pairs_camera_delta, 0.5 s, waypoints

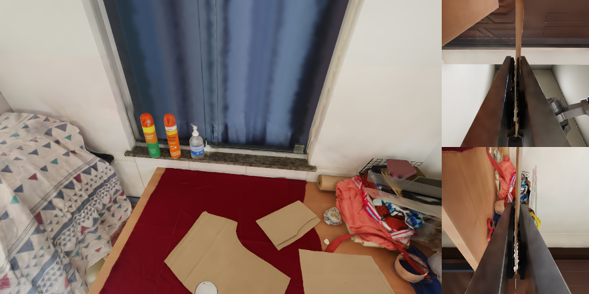R 312 581 414, 49 -53 69, 0 -80 -61, 1. L 250 521 493, 94 21 -28, 0 -79 -61, 1. Base. Camera 829, -1 -79 -61

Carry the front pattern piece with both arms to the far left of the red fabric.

R: position x=-2 y=-14 z=+15 rotation rx=-0.1 ry=-1.1 rz=-0.5 grip=-1 | L: position x=-4 y=-13 z=+13 rotation rx=-0.1 ry=-1.2 rz=-0.7 grip=-1 | base forward=+0 left=+0 turn_left=+0.0
